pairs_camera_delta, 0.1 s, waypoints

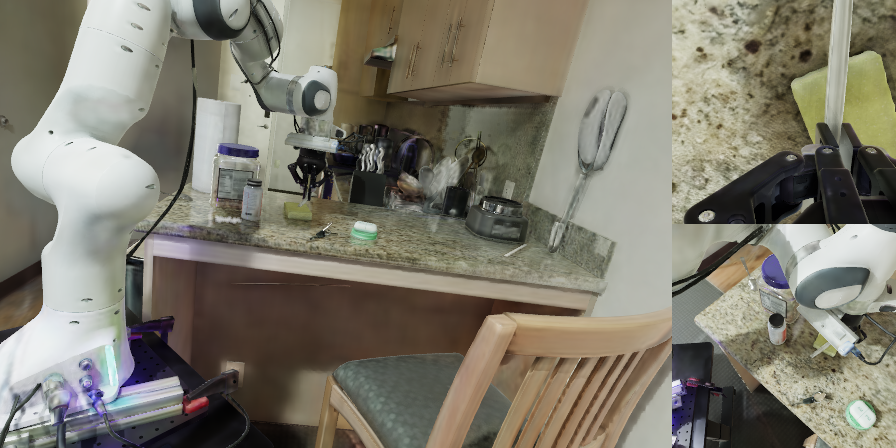R -83 -82 1182, -15 95 29, -98 -18 11, 9. Camera 319, 16 -95 -27

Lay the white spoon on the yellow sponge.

position x=-6 y=-9 z=+22 rotation rx=+1.9 ry=-18.4 rz=-4.7 grip=-9
